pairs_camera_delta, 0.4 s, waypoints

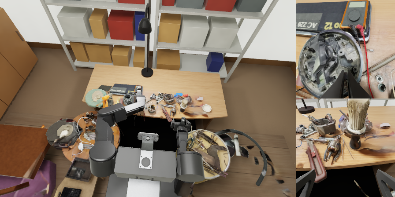R 250 173 1341, 7 -55 83, 99 11 -1, 99. L -95 6 1425, -22 0 98, 97 5 22, 6. Camera 1283, 2 -56 -83

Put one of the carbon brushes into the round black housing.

L: position x=-7 y=+7 z=+16 rotation rx=+0.4 ry=-1.8 rz=-0.9 grip=-3
